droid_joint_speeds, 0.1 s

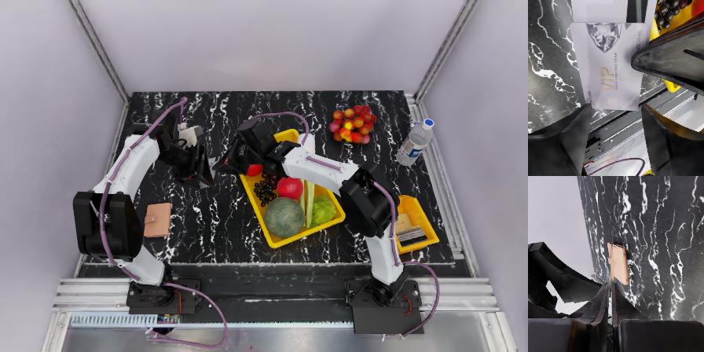R joints 47 118 91 -9 -16 69, 332 161 155, 34 75 -57, -8 -58 -81, 1. L joints -5 92 74 -61 31 -2, 281 199 149, 12 -52 -85, -13 -85 50, 52. Camera -172 14 963, 50 1 -86, 0 -100 -1

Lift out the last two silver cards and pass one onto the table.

[-0.01, -0.01, -0.01, -0.01, -0.01, -0.01, 1.00, 0.00, 0.01, 0.01, -0.02, 0.00, 0.00, 0.43]
